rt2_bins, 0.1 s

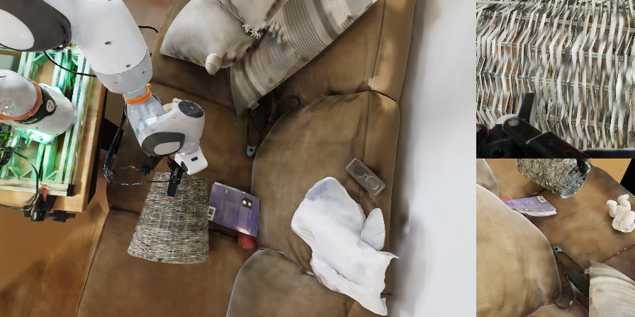R 389 -176 368, -23 -53 -81, 1 83 -55, 88. Camera 612 -225 1406, -2 15 -99, 100 10 0

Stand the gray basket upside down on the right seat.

0 128 115 136 140 126 129 0
